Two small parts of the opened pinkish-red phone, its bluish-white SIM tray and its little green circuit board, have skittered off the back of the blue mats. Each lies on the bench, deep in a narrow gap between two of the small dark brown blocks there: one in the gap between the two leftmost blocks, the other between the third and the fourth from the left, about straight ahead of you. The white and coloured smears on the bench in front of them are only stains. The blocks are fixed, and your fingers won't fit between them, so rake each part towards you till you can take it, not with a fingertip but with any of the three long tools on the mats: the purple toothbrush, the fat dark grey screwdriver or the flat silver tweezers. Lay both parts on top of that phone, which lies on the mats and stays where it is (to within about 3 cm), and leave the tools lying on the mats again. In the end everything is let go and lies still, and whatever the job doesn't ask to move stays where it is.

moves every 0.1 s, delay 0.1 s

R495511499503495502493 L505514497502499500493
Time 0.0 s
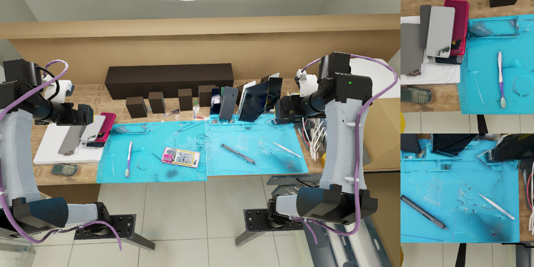C558 R576638355497589546600501505093 L399636349498588547600502502093

R490523498506490503493 L511527494504498500493
R487526497507487504500 L513530492505497501500
R485519499513484505493 L514524495510496502492
R483515503517482505493 L512522499513494502492
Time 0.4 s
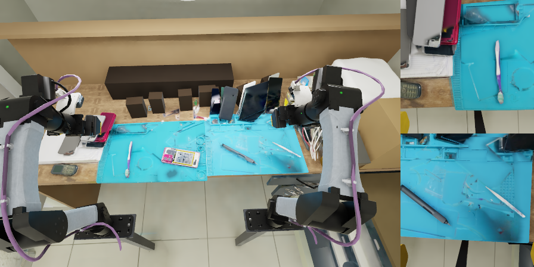C558 R573650353489589545599505514082 L404649345498589546600501502081

R483515504516483505500 L510522500512494501495
R482516505516482505493 L509523501512493501492
R481517506517481506493 L510524503513493501492
R483516505516482506500 L510523502512493501500
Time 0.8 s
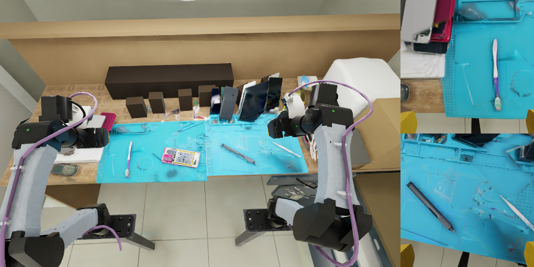C558 R569659352480585549596508526074 L408660342496586551600502505072

R481515504516481506492 L509523501512493501492
R481515505518480506493 L509523502513492501492
R481514504517481505500 L508522502512492501500
R481515503517481506493 L509523502512492500492
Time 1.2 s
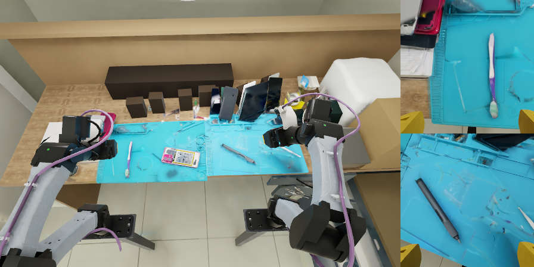C558 R565670351466578552590511542065 L413673339493583555600503508062

R480515504518480506493 L509523503513491500492
R482514503517482506500 L509522502512492500500
R481515502517481506493 L509523501512491500492
R480515503518480506493 L508524502513490500492
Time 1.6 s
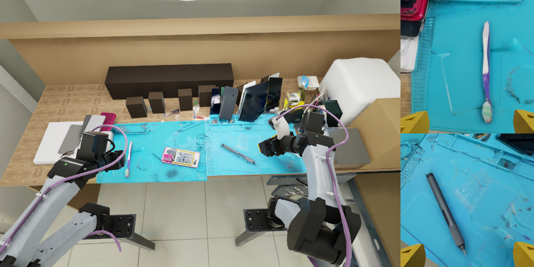C558 R560679350454572553582511556055 L418684337491580560599504510051

R481514503517481506500 L507522502513491499500
R481516502517481507493 L507522502513490499493
R483516502516482507493 L507519503514490498493
R484516501515483507500 L508517503513491498500
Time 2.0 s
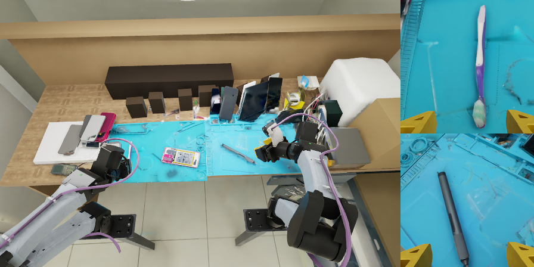C558 R556687350444565552574509567047 L422694334489576563599504513043

R486509502513486505500 L504511504511491498500
R487506502513487505493 L500501507510491498500
R488505502512489505493 L498496507508493498500
R488507499510489505500 L497496506506494499500
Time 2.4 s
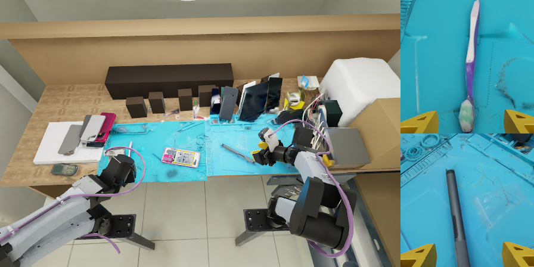C558 R554692350438560551566505575041 L423697335487572568598501518043

R489505498508490505500 L497497503504496500500
R489502499508491505500 L497499502503497501500
R490502498507492505500 L497499501502498501500
R490503496506492505500 L498500501
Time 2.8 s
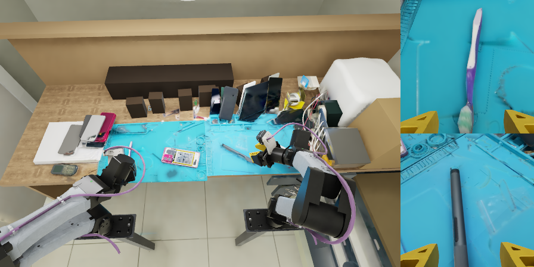C558 R553695351434557550562503579041 L423696335486570570598500520043

R490504496506492506500
R490502496505493505500
R491500496504494505500
R492496497504495504500
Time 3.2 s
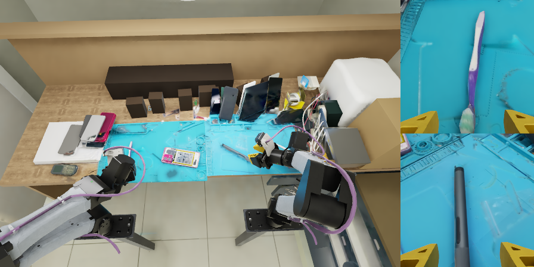C558 R552697351432555548558501581041 L423696336485569570598500521043

R493496496503496505500
R493496496502496505500
R493497495502497505500
R494498495501497504500
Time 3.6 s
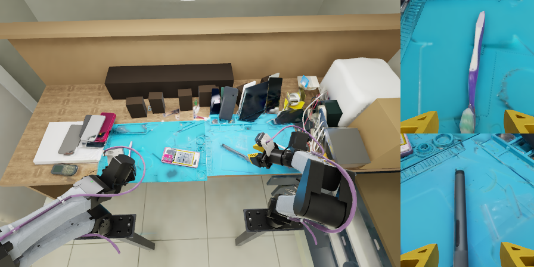C558 R551697350430553548557500582041 L423696336485569570598500521043

R496498497500498503500
R498498499
hold
hold
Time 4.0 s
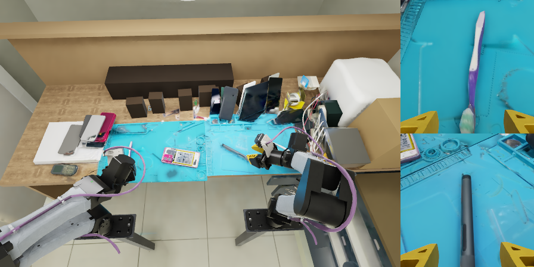C558 R550696350428550547555501583041 L423696336485569570598500521043

hold
hold
R500512500 L499512500
R500522500500500499500 L498522500
R500528500 L498526500
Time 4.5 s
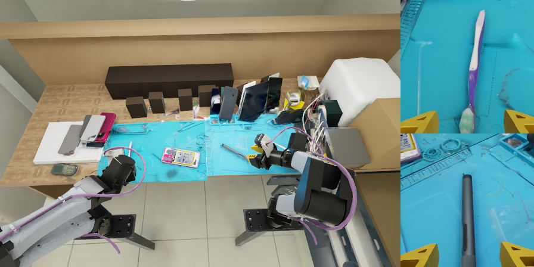C558 R550699349427551546555503583041 L422700335484570569598502521043

R501523501503500498500 L501518503
R502516505506500498500 L504510507503501497500
R502512506507500497500 L504507508503501497500
R502511505505500498500 L503507506502501498500
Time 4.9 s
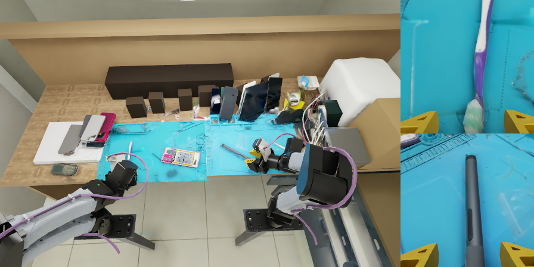C558 R549707349427551546555504583041 L421708334483571569598503521043

R502509504504500498500 L504507505502501498500
R502509504504500498495 L504506504502501498493
R501509503504500498495 L503506504501501498493
R501510501503500498500 L503506504
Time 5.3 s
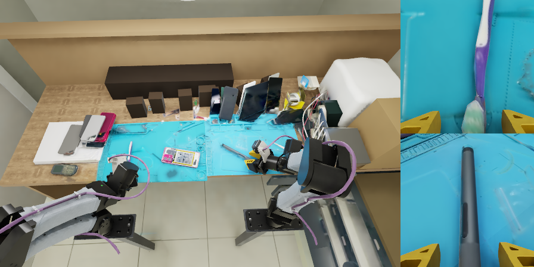C558 R550710349427551546555503584036 L421711334482571568598504522037

R501508501503500499500 L503504505502501498500
R501505502503501499500 L503503504
R501503501503501499500 L502502502
hold
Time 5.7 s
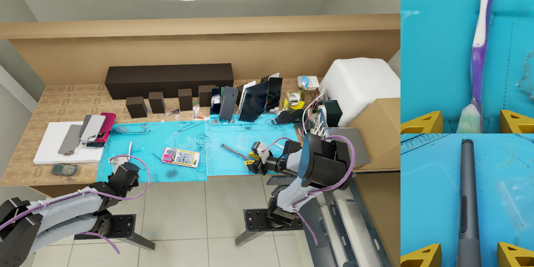C558 R550711349427550547555501584036 L422712335483570570598502522037

hold
R500501500501500499464 L501501500499502499463
R500501500500500500464 L501501499498502500463
R500501500500500500485 L500502499498501500487
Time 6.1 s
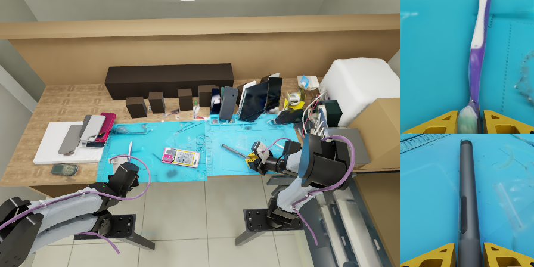C558 R550711350427550547555500584016 L422712336484570570598501521012

R500501500500501500485 L501501499498501500489
R500501499500500499485 L501501499498501499489
L501501499499501499489
L501501498
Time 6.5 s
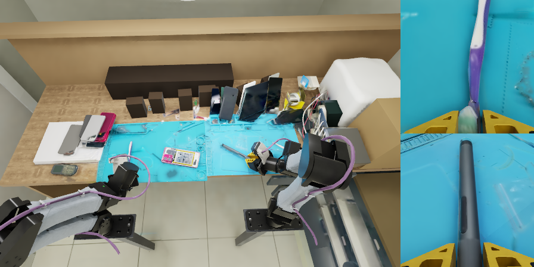C558 R550711350428550548555499584016 L422712336484570570598501521012

L501501498
L500501498
L499501498
L499501498
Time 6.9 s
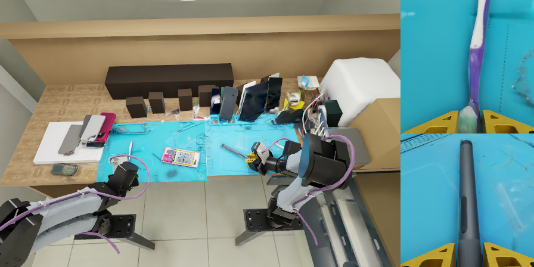C558 R550711350428550548555499584016 L423712336486570570598500520012

L499502498
L498501499
L498501499
L498501499
L498501499
L499501499
L499501499
L498501499
R497478503498505499490 L500482503497499501490
R493457506496509498490 L501463507495499500490
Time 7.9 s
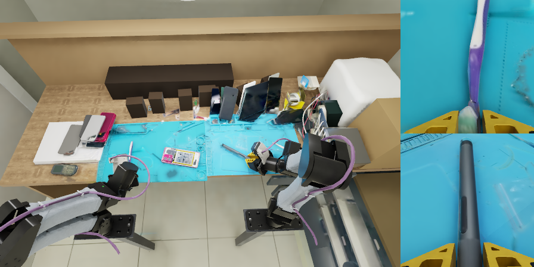C558 R550709350430552549556499583016 L422710335485572568598501520012

R484442510494514497490 L506446516493499498490
R477440511491518499490 L511438522491500497490
R474459514486521500490 L515449525487501497490
R476474518485524500490 L517462525483502497490
